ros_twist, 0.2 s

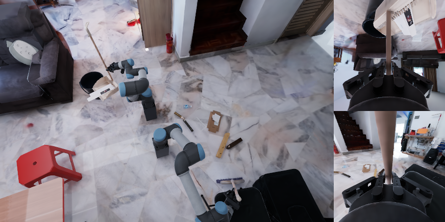R 427 -869 501, 79 53 -31, 58 -81 8, 18. L -322 581 627, -88 31 -36, -32 -95 -3, 17. Camera -109 -811 1923, 15 48 -87, 95 -30 0

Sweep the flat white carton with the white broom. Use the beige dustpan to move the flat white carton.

right_twist: {linear: {x: 0.000, y: 0.000, z: 0.000}, angular: {x: 0.00, y: 0.00, z: 0.00}}
right_gripper: {position: 0.000}
left_twist: {linear: {x: -0.003, y: 0.000, z: -0.002}, angular: {x: -0.01, y: -0.01, z: 0.01}}
left_gripper: {position: 0.000}
